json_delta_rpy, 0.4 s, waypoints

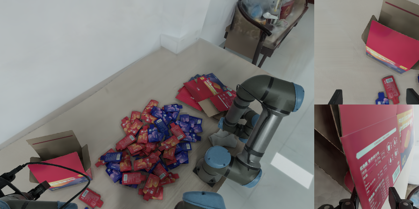R 127 -828 52, 65 -57 -50, 37 -33 87, 44. L 377 369 421, 48 0 -87, 0 -100 0, 88. Camera -26 174 1097, 42 -46 -78, -73 -68 0

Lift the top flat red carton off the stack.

{"right": {"position": {"x": 13.3, "y": -11.7, "z": 60.8}, "rotation": {"roll": -7.2, "pitch": -8.1, "yaw": 0.5}}}
